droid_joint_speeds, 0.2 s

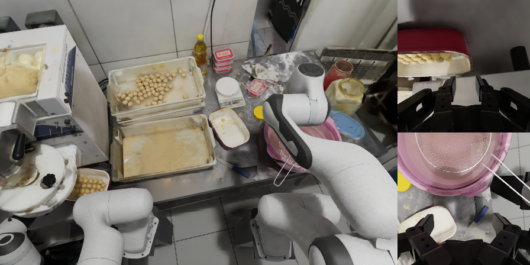R joints 1 -41 1 -153 -1 112 44, 333 -298 320, 2 -2 -100, -100 -5 -2, 85. L joints 8 -64 106 -145 15 134 -122, 78 704 119, 83 -11 -54, 14 99 2, 30. Camera -138 8 1116, 48 2 -88, 2 -100 -1

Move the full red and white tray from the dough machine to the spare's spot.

[0.00, 0.00, 0.00, 0.00, 0.00, 0.00, 0.00, 0.00, -0.38, -0.14, 0.21, 0.01, -0.24, 0.32, -0.25, 0.64]
